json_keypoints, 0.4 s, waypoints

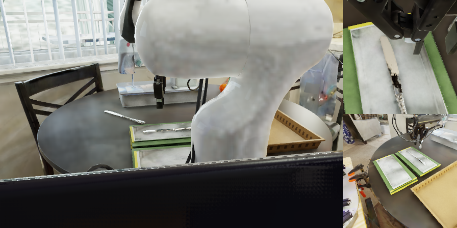R 606 30 102, 1 0 -100, 97 -22 1, 34. Camera -407 143 433, 93 -14 -34, -15 -99 0
{"arm": {"points": [604.0, 30.6, 221.7, 579.6, 36.2, 101.3, 631.8, 24.2, 102.1]}}

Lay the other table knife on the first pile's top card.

{"arm": {"points": [734.3, 138.8, 208.4, 712.3, 154.6, 88.4, 755.8, 122.1, 88.4]}}
